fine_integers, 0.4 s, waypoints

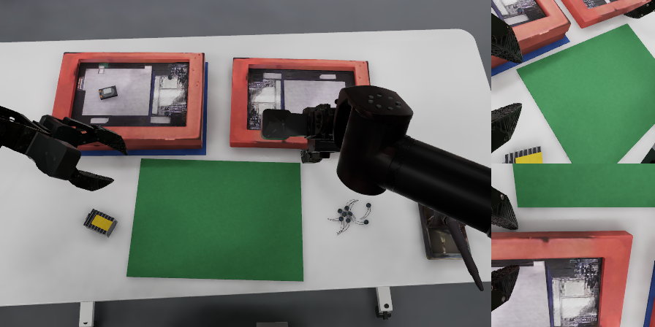R 573 -145 23, 35 13 -93, 94 -2 35, 47. L 484 223 82, 7 -52 -85, -81 46 -35, 53. Camera 161 -5 859, 39 -2 -92, -1 -100 2
57273,-14527,2338,20798,20779,5159,4724,48441,22304,8156,13297,-25205,7639,5255

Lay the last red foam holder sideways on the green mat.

57157,-14414,2279,20823,20805,5132,0,40472,22714,7550,6349,-27026,6325,4300
